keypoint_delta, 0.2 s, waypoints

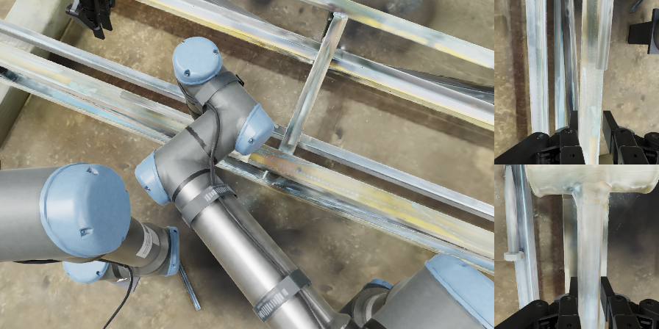R -84 769 278, -1 100 0, -37 -1 -93, 22. L -311 629 454, -12 96 -26, -33 -29 -90, 25. Camera 1215, 0 97 24, 100 0 0

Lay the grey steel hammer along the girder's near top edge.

R499514501492499480508500521 L500500500502501504499499496
